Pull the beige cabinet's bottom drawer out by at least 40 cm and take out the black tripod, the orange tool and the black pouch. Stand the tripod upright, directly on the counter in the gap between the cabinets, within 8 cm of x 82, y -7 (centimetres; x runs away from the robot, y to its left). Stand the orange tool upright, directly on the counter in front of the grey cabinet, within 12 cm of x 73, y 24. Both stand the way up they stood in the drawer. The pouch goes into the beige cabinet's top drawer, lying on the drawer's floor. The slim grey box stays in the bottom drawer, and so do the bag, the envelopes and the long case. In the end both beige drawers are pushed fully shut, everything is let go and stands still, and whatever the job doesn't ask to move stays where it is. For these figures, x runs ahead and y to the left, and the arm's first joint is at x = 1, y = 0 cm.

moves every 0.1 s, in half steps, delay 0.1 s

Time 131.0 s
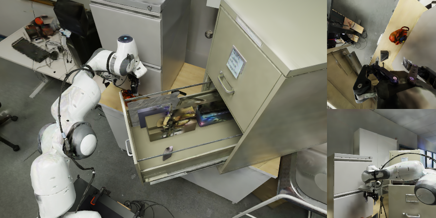C554 R463721443504600503500497600080e421653328

R498510492492504498500
R498512492492504498500
R500512492494502496500
R500510498496502496500
R500506500
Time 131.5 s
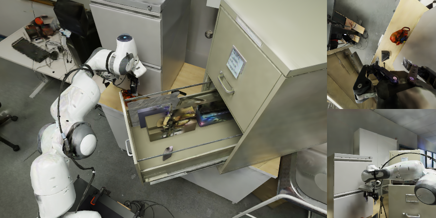C554 R463721442505600501501499600080e421653328

hold
hold
R504498500
R504498500
hold
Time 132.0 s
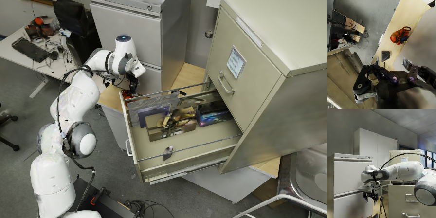C554 R463722442506600500502500600080e420654328

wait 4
R491496489496496496500
R483490479492490492500
R470482460487482485488
R457474443483476479488
R448466427479470475481
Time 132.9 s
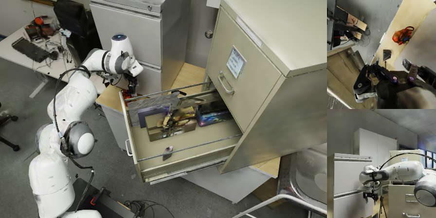C554 R462721440512599496498505600073e418653328

R441462414477468475491
R439464406475466476483
R442466402475464476491
R444470400473464476483
R446472399473462476491
